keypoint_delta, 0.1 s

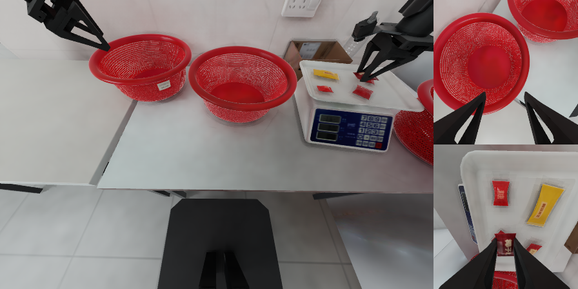R 406 191 331, 0 100 -1, 15 1 99, 26. L -282 129 369, 35 87 33, 55 9 -83, 66. Base. Camera 348, 1 87 49, 100 -1 0

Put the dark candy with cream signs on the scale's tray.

R528502493501500525495499473 L502501498495502502504500497
